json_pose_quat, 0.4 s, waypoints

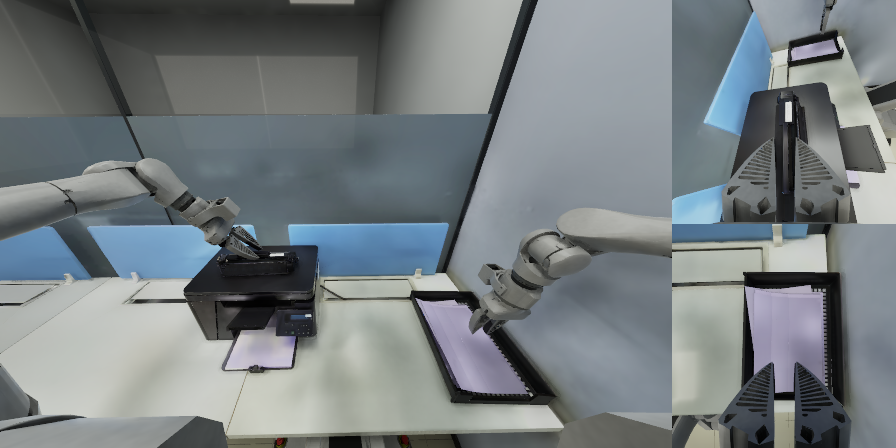R 253 -426 151, 15 0 -99, -1 -100 0, 35. L 418 303 330, 23 -52 -82, -97 -5 -24, 33. Base. Camera -120 25 714, 89 0 -46, 0 -100 0
{"right": {"position": [0.253, -0.426, 0.151], "rotation": [0.000, -0.997, 0.007, -0.073], "gripper": 0.035}, "left": {"position": [0.418, 0.303, 0.330], "rotation": [0.103, 0.669, -0.681, 0.279], "gripper": 0.033}, "base": [0.000, 0.000, 0.000]}

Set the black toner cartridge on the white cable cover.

{"right": {"position": [0.253, -0.427, 0.152], "rotation": [-0.001, -0.997, 0.008, -0.075], "gripper": 0.036}, "left": {"position": [0.418, 0.302, 0.329], "rotation": [0.104, 0.669, -0.682, 0.277], "gripper": 0.000}, "base": [0.000, 0.000, 0.001]}
